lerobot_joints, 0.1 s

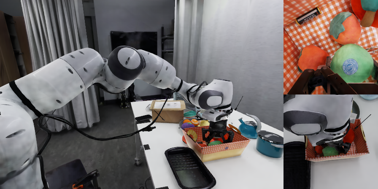R joints 10 63 -35 -66 34 120 117, 739 -155 49, -2 -1 -100, 61 -80 0, 65. Camera 84 -421 508, 58 77 -26, 79 -61 -4
{"j1.pos": 10.1, "j2.pos": 63.3, "j3.pos": -34.7, "j4.pos": -66.4, "j5.pos": 34.3, "j6.pos": 119.6, "j7.pos": 117.4, "grip.pos": 73}

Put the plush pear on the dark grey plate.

{"j1.pos": 10.7, "j2.pos": 61.8, "j3.pos": -34.3, "j4.pos": -69.2, "j5.pos": 35.4, "j6.pos": 121.8, "j7.pos": 115.5, "grip.pos": 27}
